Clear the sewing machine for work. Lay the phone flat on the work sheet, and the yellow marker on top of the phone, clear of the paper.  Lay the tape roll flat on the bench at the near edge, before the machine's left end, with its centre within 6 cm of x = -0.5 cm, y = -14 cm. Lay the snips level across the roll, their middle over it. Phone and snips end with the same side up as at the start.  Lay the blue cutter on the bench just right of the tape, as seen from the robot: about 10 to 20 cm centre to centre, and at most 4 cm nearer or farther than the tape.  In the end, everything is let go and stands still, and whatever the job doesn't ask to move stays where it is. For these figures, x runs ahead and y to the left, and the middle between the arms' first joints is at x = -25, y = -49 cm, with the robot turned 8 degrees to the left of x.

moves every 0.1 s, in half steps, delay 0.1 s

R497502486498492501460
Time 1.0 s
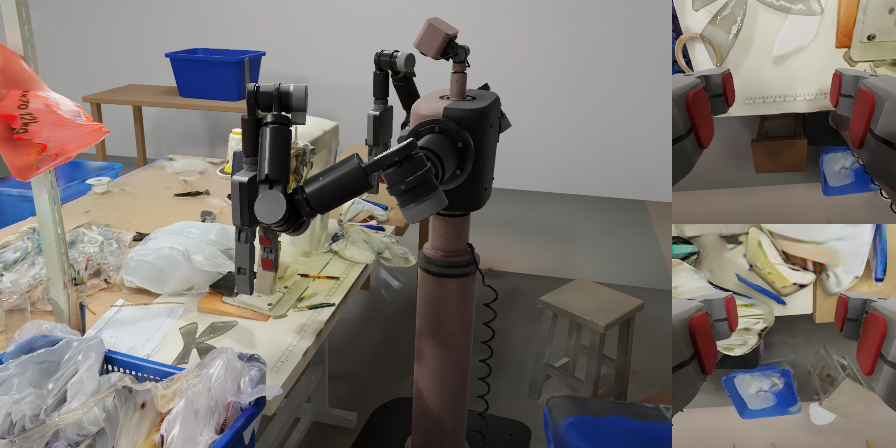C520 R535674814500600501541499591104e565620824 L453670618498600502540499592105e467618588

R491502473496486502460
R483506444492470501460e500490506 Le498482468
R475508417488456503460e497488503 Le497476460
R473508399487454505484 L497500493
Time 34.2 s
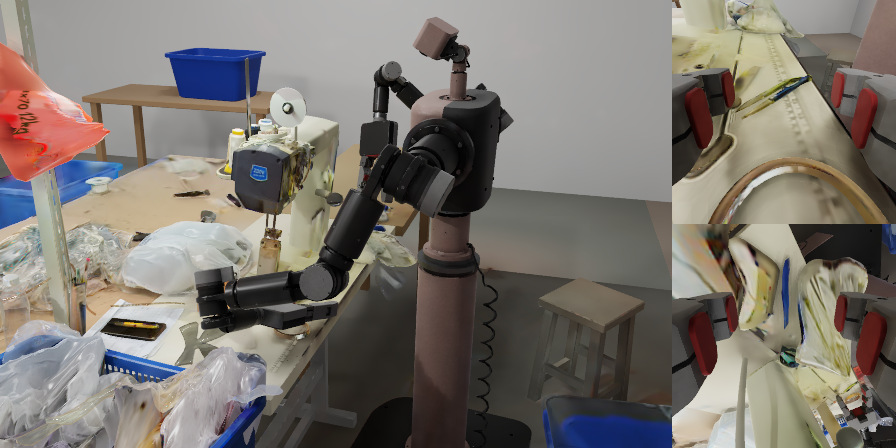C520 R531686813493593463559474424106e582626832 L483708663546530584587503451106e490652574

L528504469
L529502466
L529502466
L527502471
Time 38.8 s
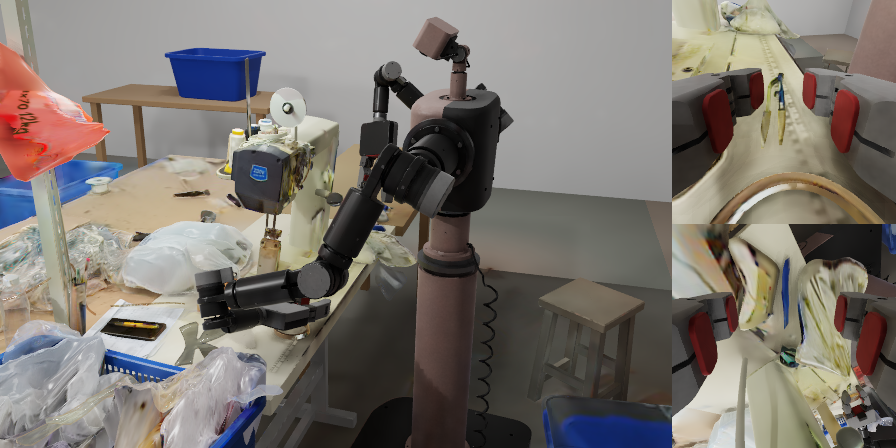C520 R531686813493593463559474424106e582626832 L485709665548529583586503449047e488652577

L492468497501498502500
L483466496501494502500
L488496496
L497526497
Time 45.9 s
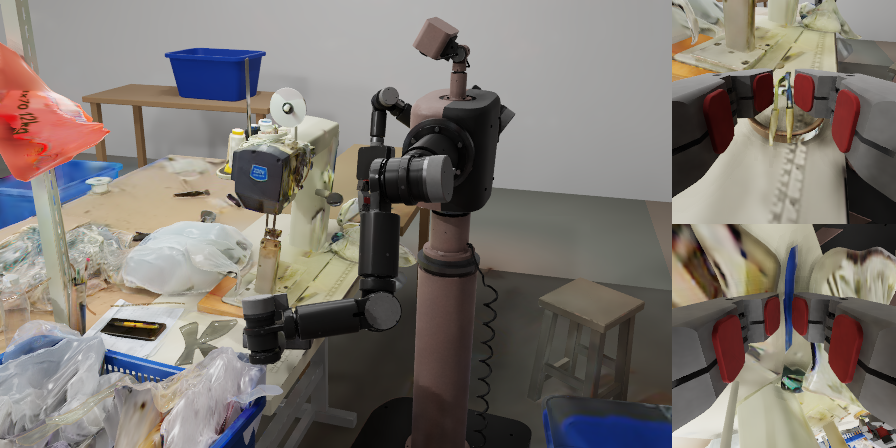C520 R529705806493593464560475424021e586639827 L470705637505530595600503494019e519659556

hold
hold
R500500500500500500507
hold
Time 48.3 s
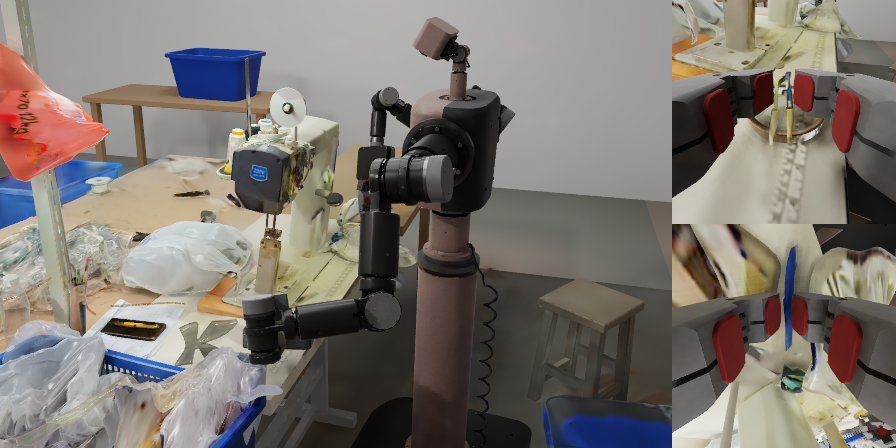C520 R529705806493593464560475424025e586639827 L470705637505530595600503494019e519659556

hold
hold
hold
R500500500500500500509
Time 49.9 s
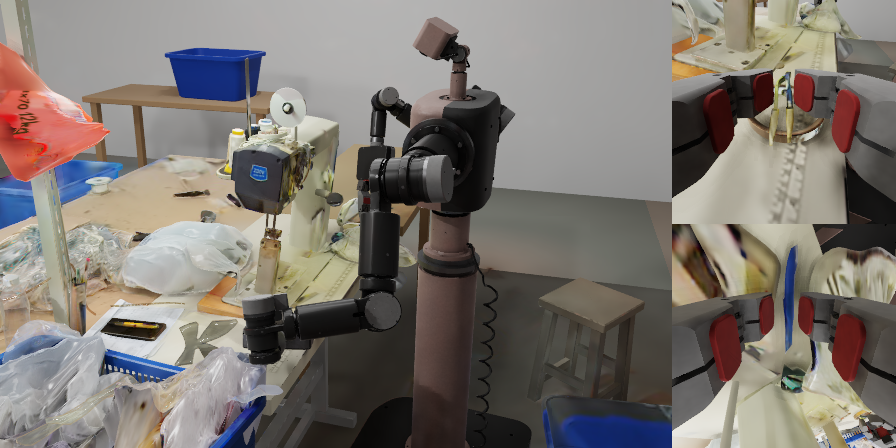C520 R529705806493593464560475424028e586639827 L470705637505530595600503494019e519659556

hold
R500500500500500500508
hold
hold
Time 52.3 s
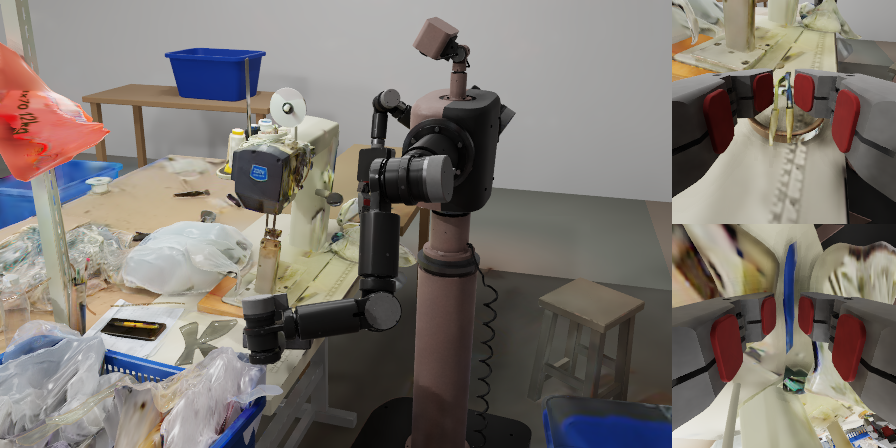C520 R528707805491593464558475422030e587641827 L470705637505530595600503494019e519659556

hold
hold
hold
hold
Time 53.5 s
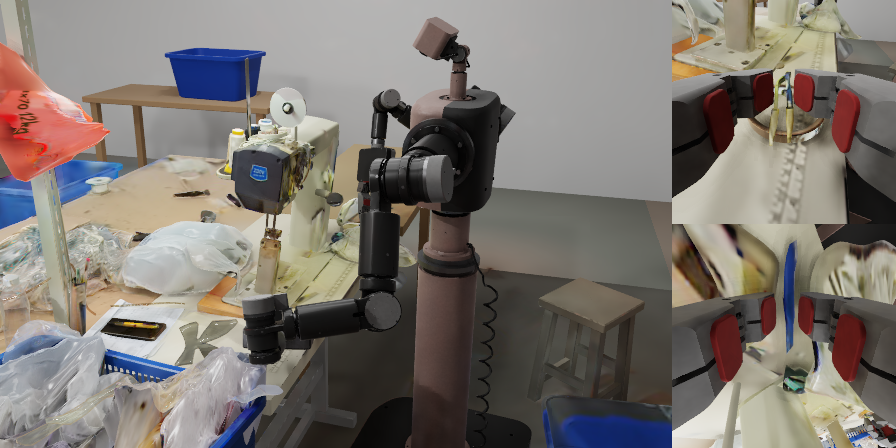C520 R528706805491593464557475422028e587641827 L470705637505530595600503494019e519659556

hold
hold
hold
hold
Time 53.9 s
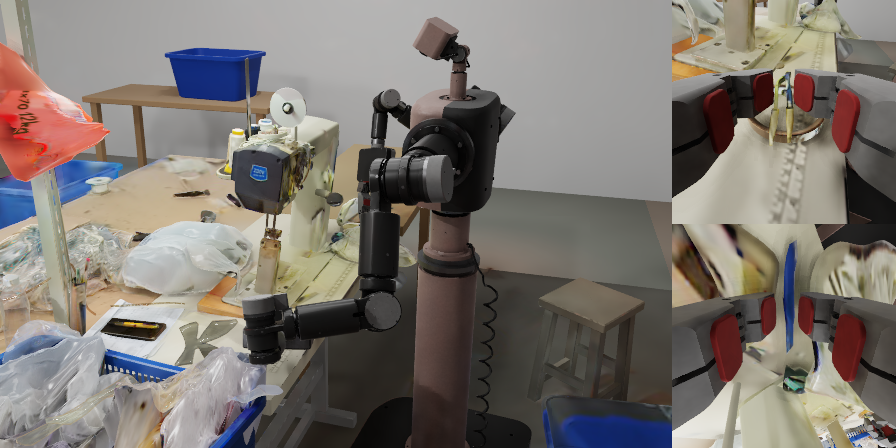C520 R528706805491593464557475422028e587641827 L470705637505530595600503494019e519659556

hold
hold
hold
hold
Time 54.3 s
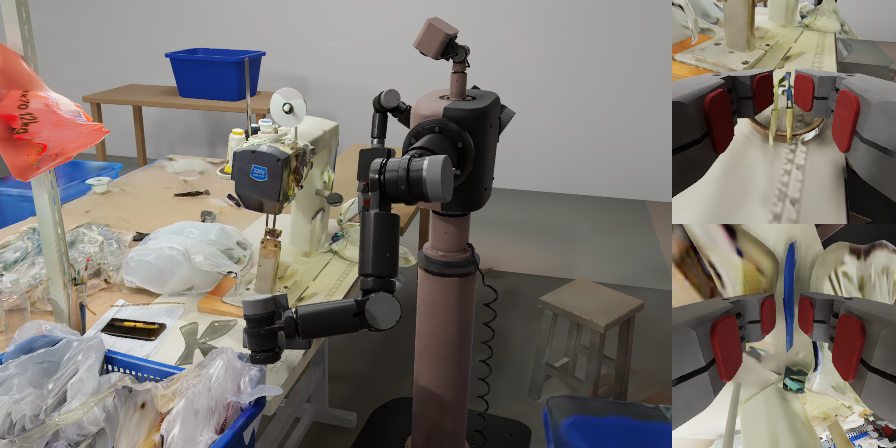C520 R528706805491593464557475422029e587641827 L470705637505530595600503494019e519659556

hold
hold
hold
hold
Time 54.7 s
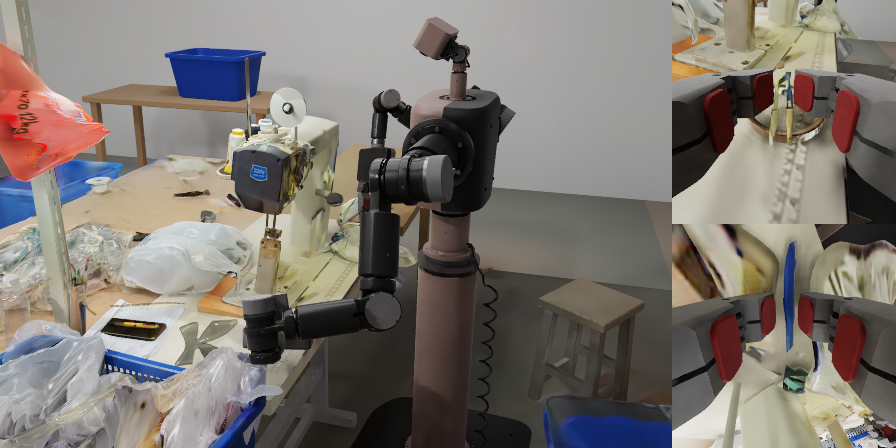C520 R528706805491593464557475422027e587641827 L470705637505530595600503494019e519659556

hold
hold
hold
hold
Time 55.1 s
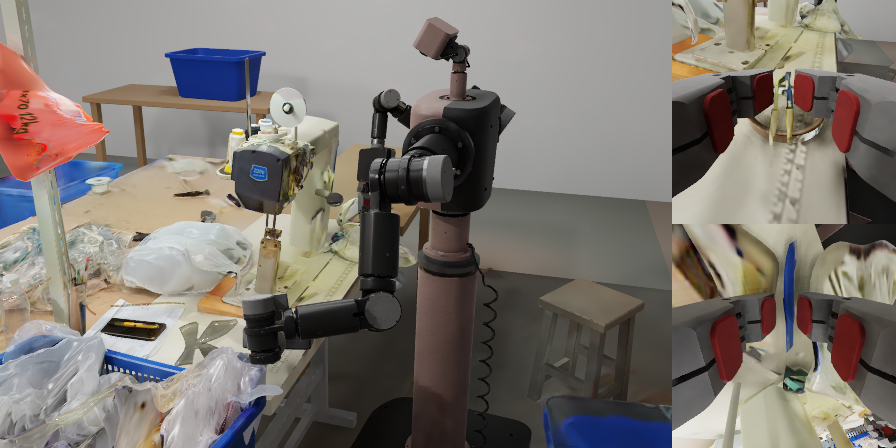C520 R528706805491593464557475422026e587641827 L470705637505530595600503494019e519659556

hold
hold
hold
hold
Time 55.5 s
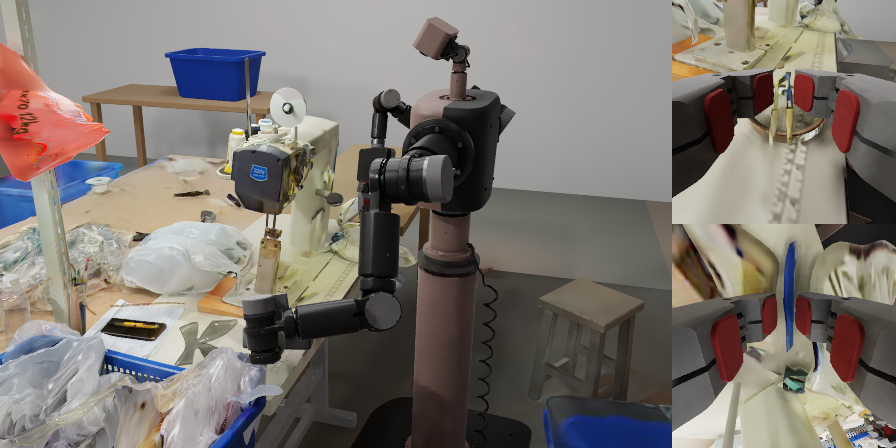C520 R528706805491593464557475422025e587641827 L470705637505530595600503494019e519659556

hold
hold
hold
hold
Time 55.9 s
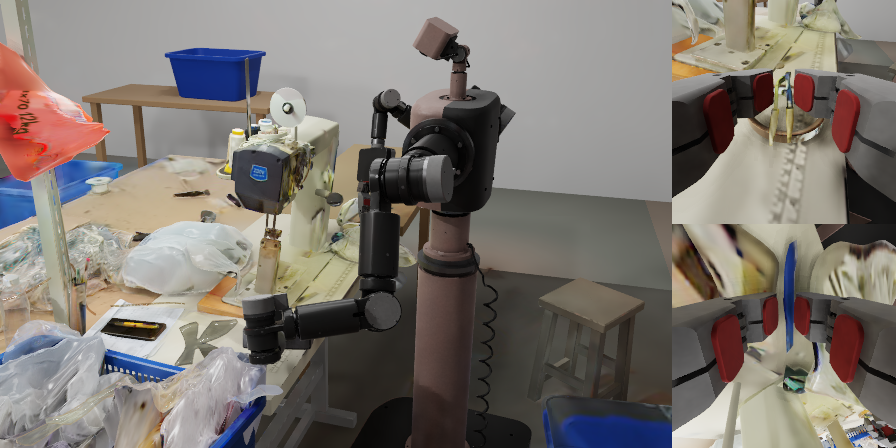C520 R528706805491593464557475422026e587641827 L470705637505530595600503494019e519659556

hold
R501492502503502501494 L500498500500500500540
R499484503507504501500 L500496500500500500540
R497490499509504501507 L500496500500500500540
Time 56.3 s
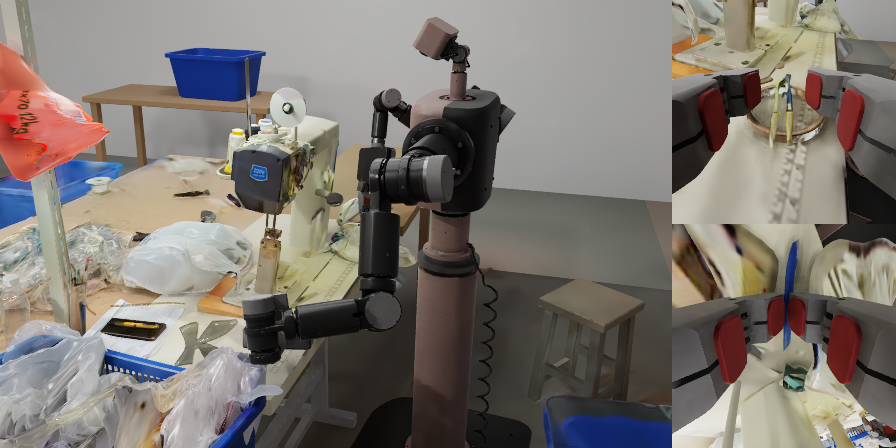C520 R528705805490593465557477421020e587641827 L470705637505530595600503494053e519659556

R498498494509504501500 L500496500500500500540
R500506494 L500482496500500500530
R500512496 L501468491500500500512
R498510496 L499446470496500500500
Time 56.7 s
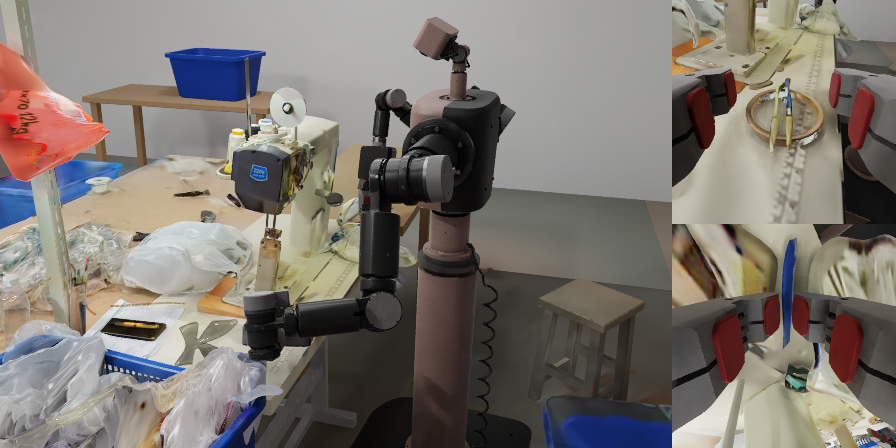C520 R528705804489595470555481419022e587642826 L470702637505530595600503493105e519658555

R499508498 L496426454489500500500
R499504498 L494424440484500502500
R500500500500500500505 L496428432482500503500
L496448450486500503500
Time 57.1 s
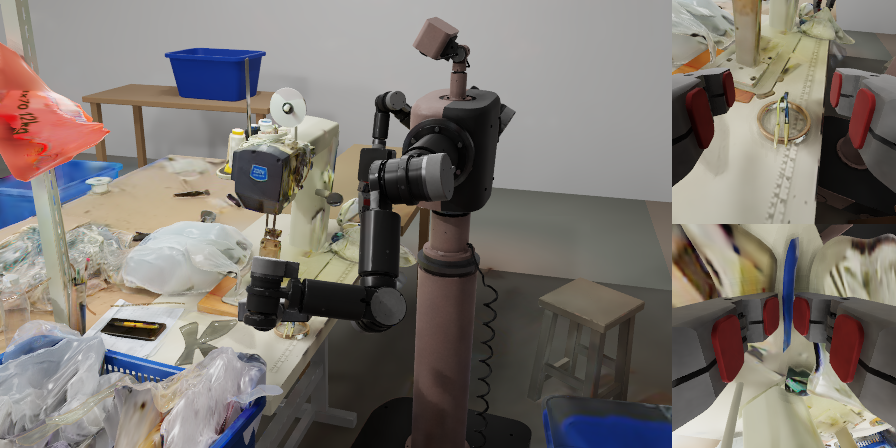C520 R528707804489595470555481419023e587643825 L469687627505538592600502493106e520653548

L498468468490500502500
L500486485
L500496494
L500500500
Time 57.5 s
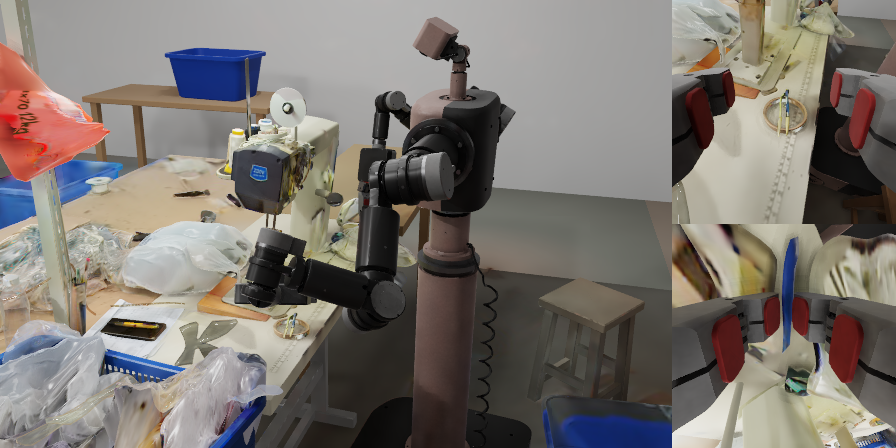C520 R528707804489595470555481419022e587643825 L468681621504544590600503494106e519648544

Le499506507
hold
hold
hold
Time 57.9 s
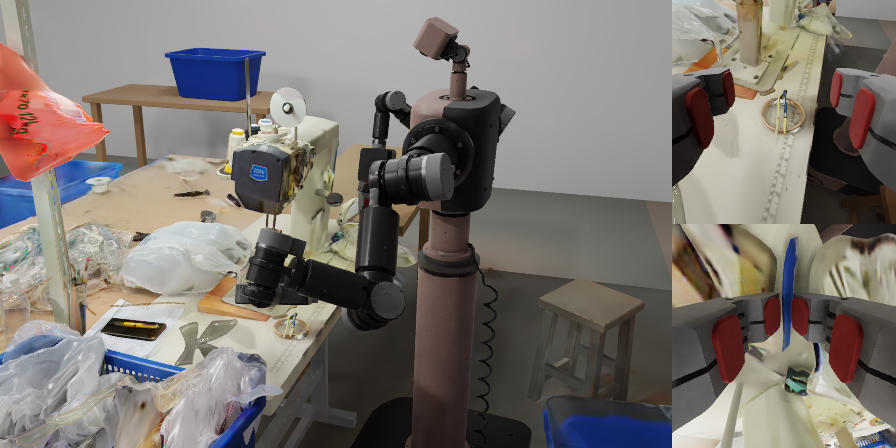C520 R527707804489595470555481419022e587643825 L469681621505544590600503493106e518649545

hold
hold
hold
hold
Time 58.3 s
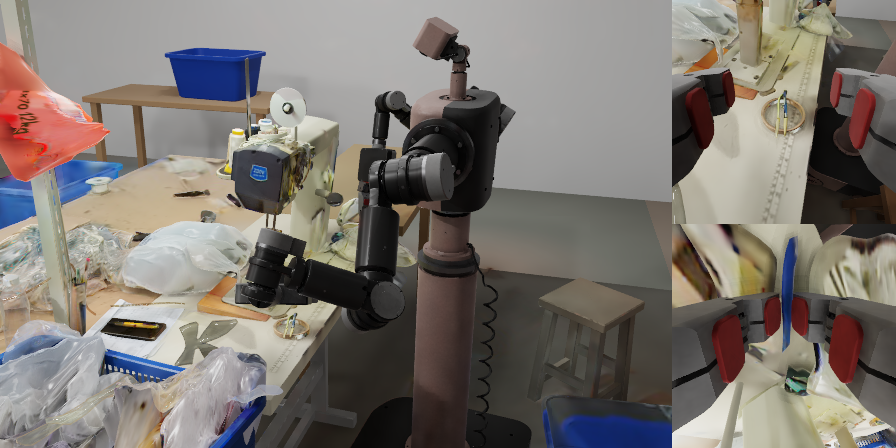C520 R527707804489595470555481419022e587643825 L469681621505543590600503493106e518649545

hold
hold
hold
R500500500500500500505
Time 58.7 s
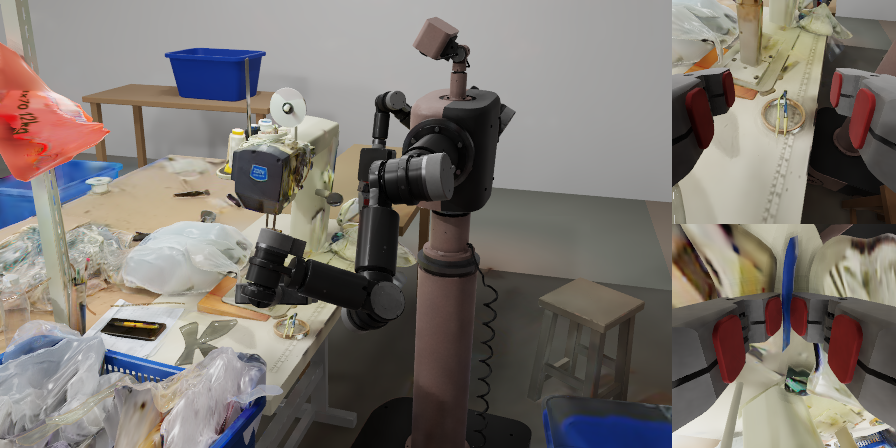C520 R527707804489595470555481419021e587643825 L469681621505543590600503493106e518649545

hold
hold
hold
R500500500500500500506
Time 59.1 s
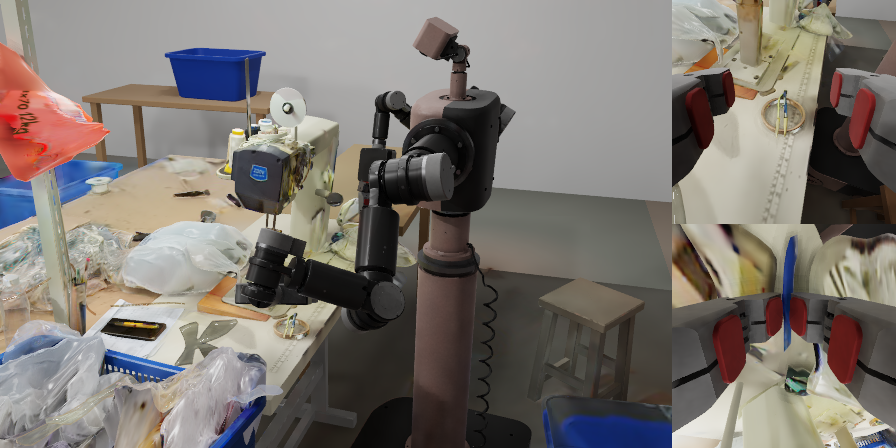C520 R527707804489595470555481419020e587643825 L469681621505543590600503493106e518649545

hold
hold
hold
R500502500500500500505
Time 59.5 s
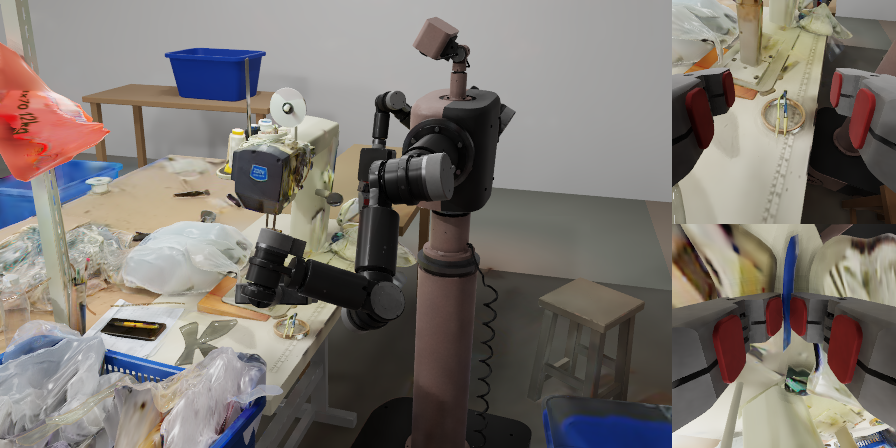C520 R527707804489595470555481419020e587643825 L469681621505543590600503493106e518649545

hold
hold
hold
hold
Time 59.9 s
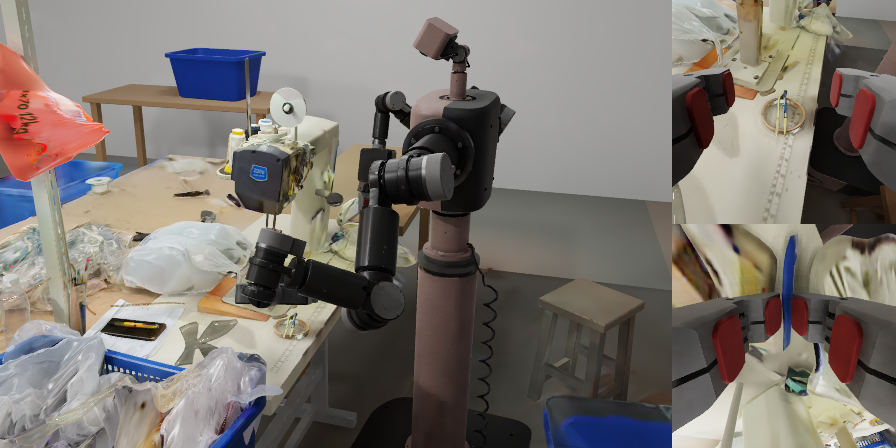C520 R527707804489595470555481419019e587643825 L469681621505543590600503493106e518649545

R500500500500500500505
hold
hold
hold
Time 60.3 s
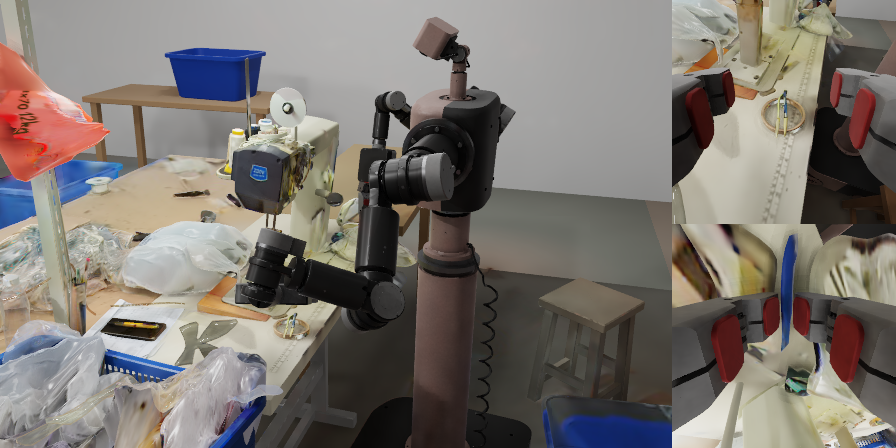C520 R527707804489595470555481419019e587643825 L469681621505543590600503493106e518649545

R500500500500500500505
hold
hold
hold
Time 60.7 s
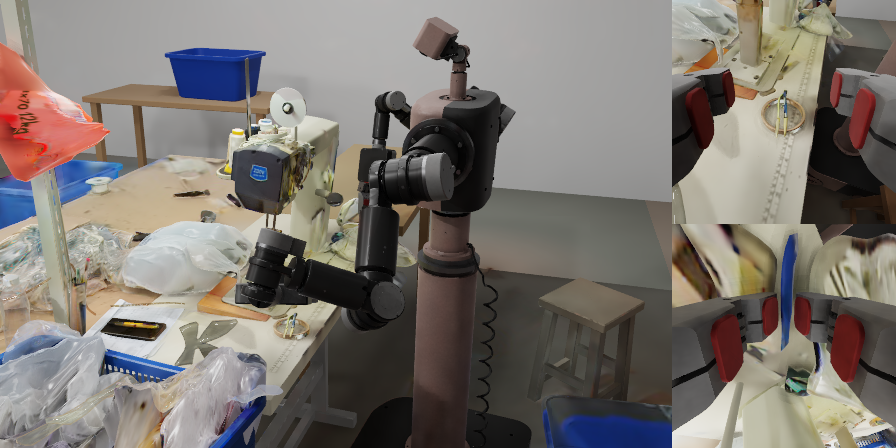C520 R527707804489595470555481419021e587643825 L469681621505543590600503493106e518649545

hold
R500500500500500500505
hold
hold
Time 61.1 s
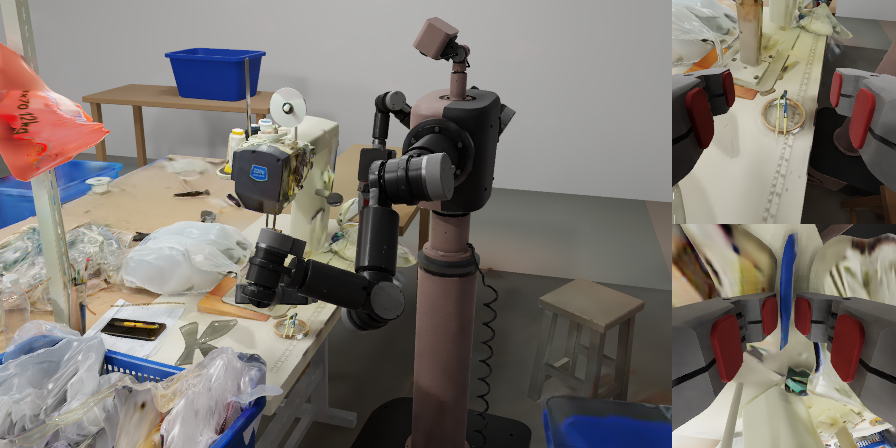C520 R527707804489595470555481419023e587643825 L469681621505543590600503493106e518649545

R502506499500500500493
R501514497
R501514497
R502510499
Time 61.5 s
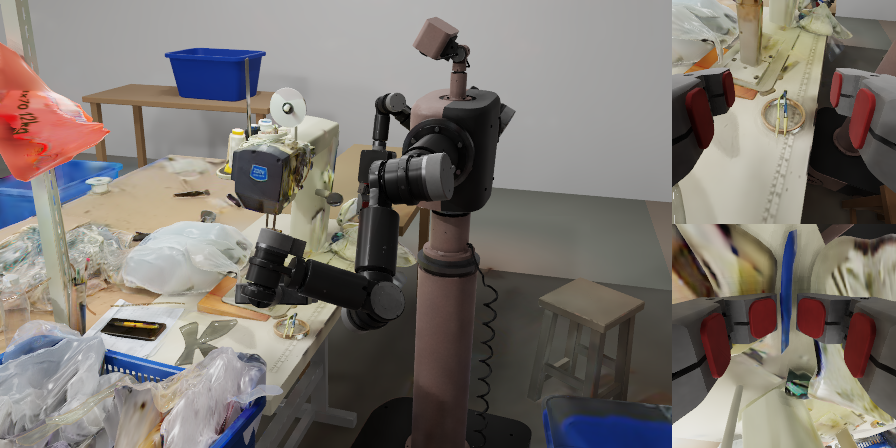C520 R528708804489595471555481419010e588644825 L469681621505543590600503493106e518649545

R502506499500500500505
R502502499
R499500498
hold
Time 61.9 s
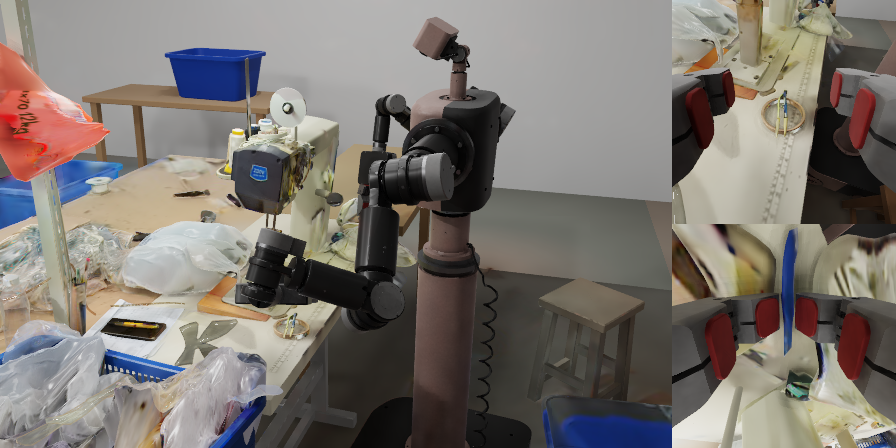C520 R527709804489595470555481419013e588644825 L469681621505543590600503493106e518649545

hold
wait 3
R502490504
R502480506
R504464509
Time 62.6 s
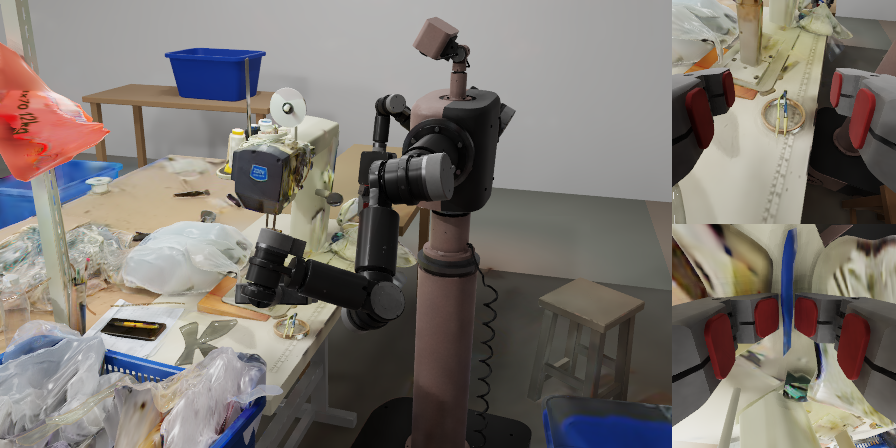C520 R528709803490595470555481419013e588644825 L469681621505543590600503493106e518649545

R503448514
R502442514
R502442514
R501458513
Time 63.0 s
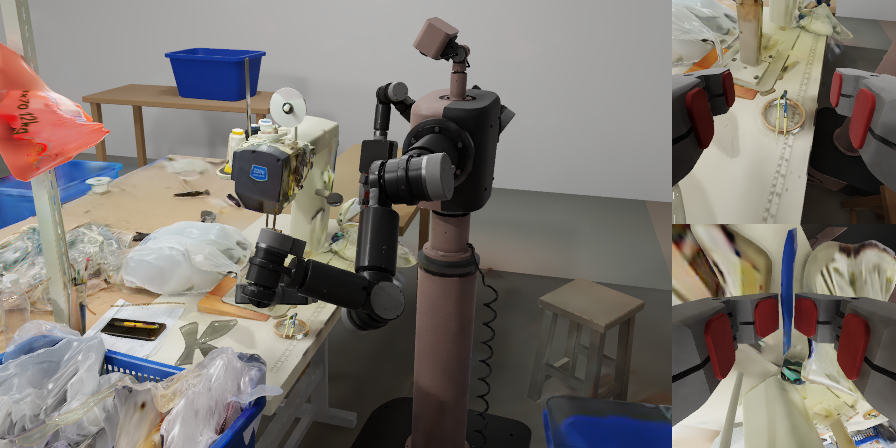C520 R529698805490595470556480419013e585639827 L469681621505543590600503493106e518649545

R499472509
R502486504
R498496501
R500500500
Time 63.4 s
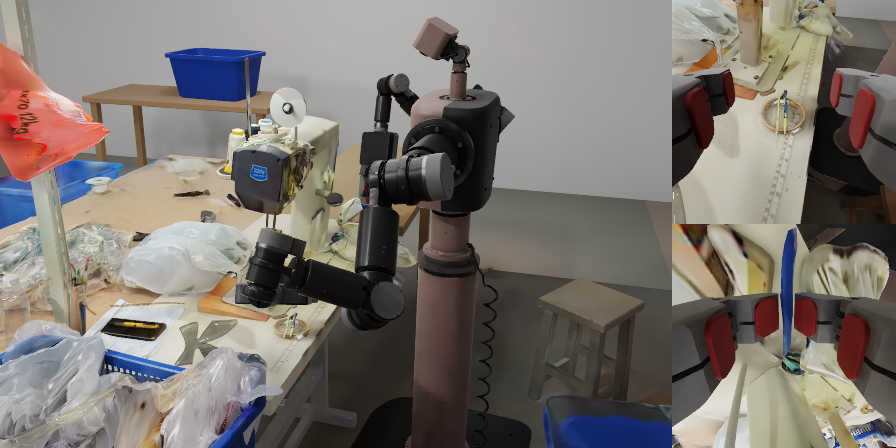C520 R529693807490595470555480419013e584635829 L469681621505543590600503493106e518649545

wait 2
R492490492503500501500
R487480484
R474460459507496501500
R465442437512494502500
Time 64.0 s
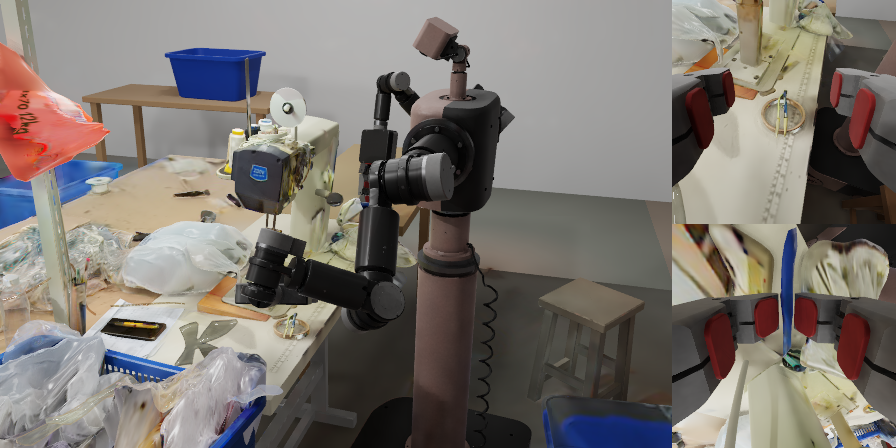C520 R528690805490596472554482418013e580633828 L469681621505543590600503493106e518649545

R467436410512488504500
R474440390510486504500
R490454376508484503500
R504468373504482500500
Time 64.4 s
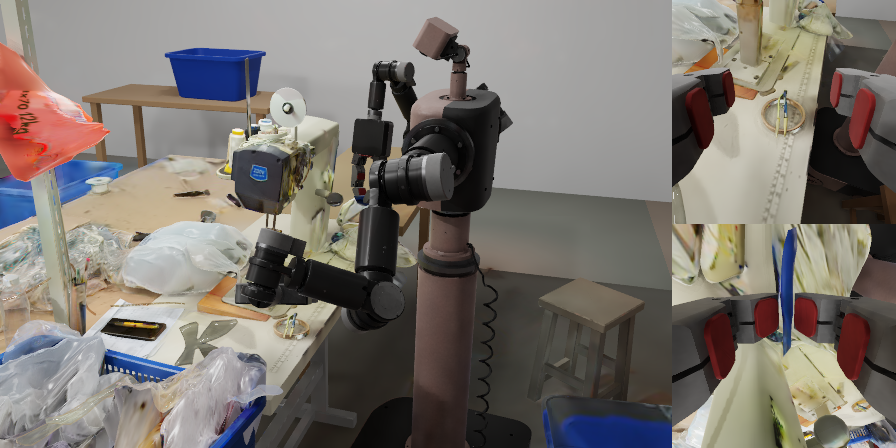C520 R522678784490597479560489421013e565626821 L469681621505543590600503493106e518649545

R507480370502484499500
R506488368500486500500
R497500367495488504500
R489508368493494505500
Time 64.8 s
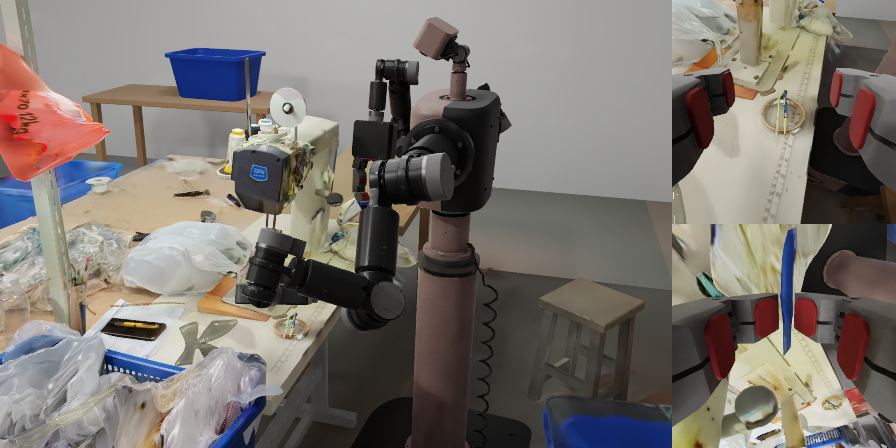C520 R524675760493598479567489426013e553622809 L469681621505543590600503493106e518649545

R481518371489498505500
R473526373487498505500
R465532378487500505500
R460536382487500505500
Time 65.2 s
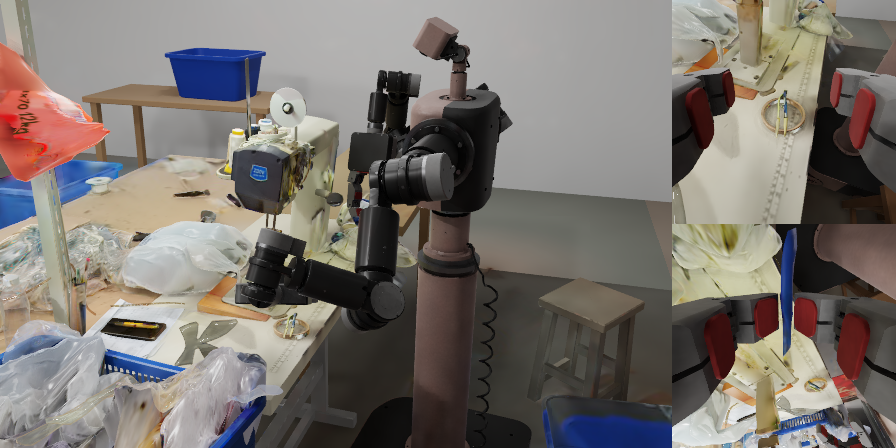C520 R517679730488595471569487429013e547627793 L469681621505543590600503493106e518649545

R454540389489500505500
R448542394489500505500e506540430
R445544397489500505500e510542431
R446544395487502505500
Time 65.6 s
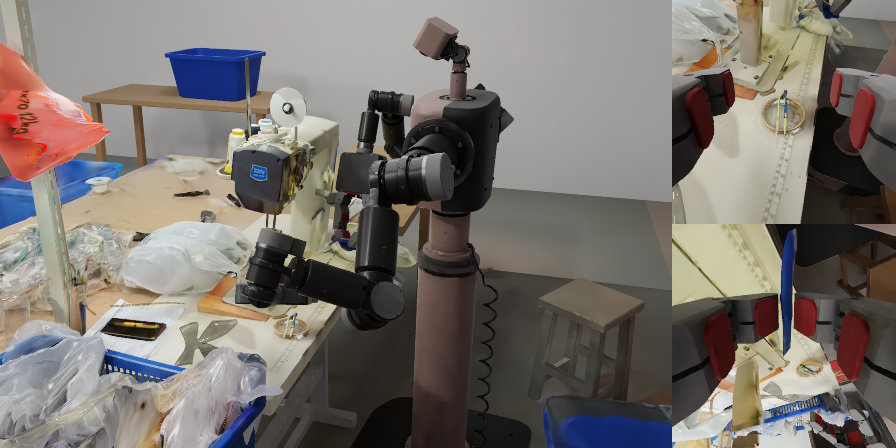C520 R506687706484591463570484430013e547634781 L469681621505543590600503493106e518649545

R441546399489502505500
R441546399489500505500
R448548411491500504500
R457552422493500503500e514514445
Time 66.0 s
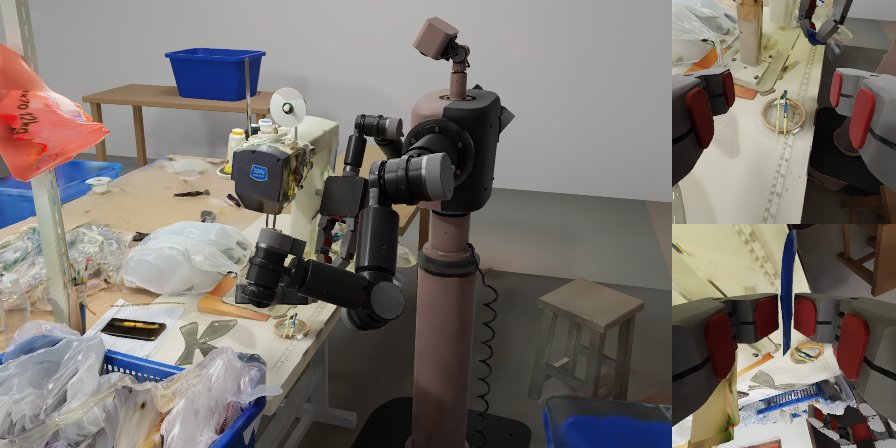C520 R493697684480587455570480431013e548638770 L469681621505543590600503493106e518649545

R473548451e517518456
R489544472
R492536486
R496530491
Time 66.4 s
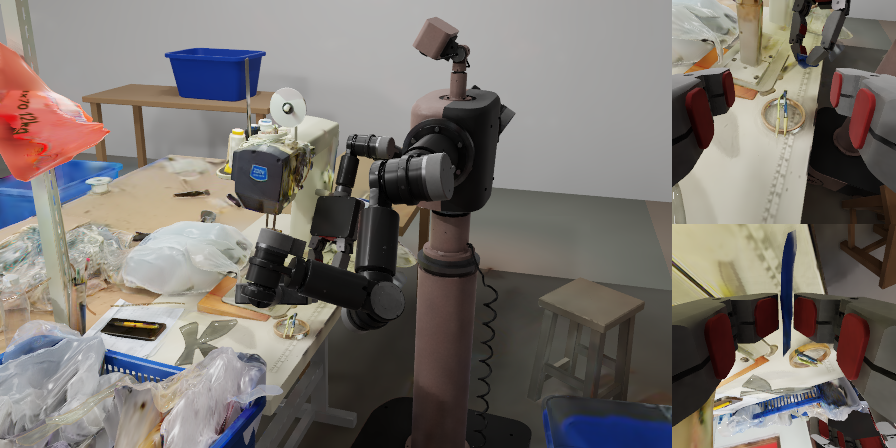C520 R488706675479586453570480432013e550640762 L469681621505543590600503493106e518649545

R500516496
R502504499e508510494
Re507508495
hold
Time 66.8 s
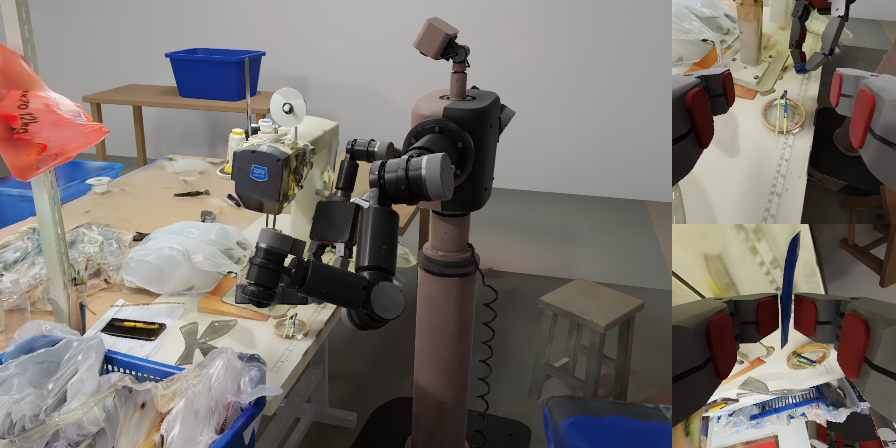C520 R487708672478585452571480432013e551641760 L469681621505543590600503493106e518649545

hold
hold
R502494506498500501540
R504486509500500500540
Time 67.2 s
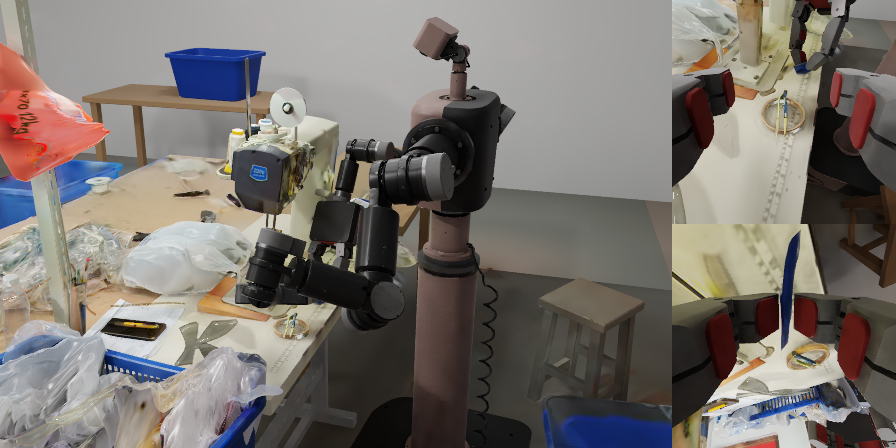C520 R487708673478585452571479432026e552641760 L469681621505543590600503493106e518649545

R505480511500500500540
R506476510500500500540
R505476511500500500537
R503474507500500500519
